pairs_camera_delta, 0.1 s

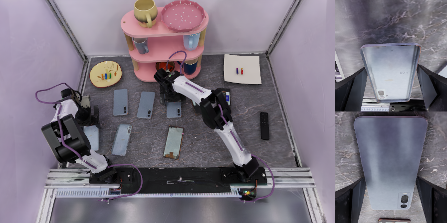R 32 -48 1115, 9 17 98, 99 -6 -8, 80. L -392 80 1034, 2 32 95, 98 -18 4, 80. Camera 989, -4 -46 -89

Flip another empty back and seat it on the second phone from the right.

R: position x=+1 y=-2 z=-1 rotation rx=+0.1 ry=-0.8 rz=+0.4 grip=-13 | L: position x=+0 y=-8 z=-21 rotation rx=+0.1 ry=+0.2 rz=+0.4 grip=-12
